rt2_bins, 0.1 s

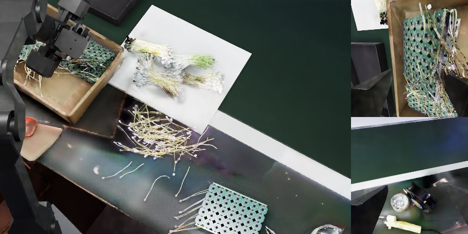R 354 -232 284, 78 -1 -63, -1 -100 1, 86. L 346 526 87, 43 9 -90, -89 -15 -44, 65. Camera 76 -55 975, 30 28 -91, 69 -73 0

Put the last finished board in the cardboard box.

0 128 128 128 128 128 128 0 128 128 123 128 128 128 11
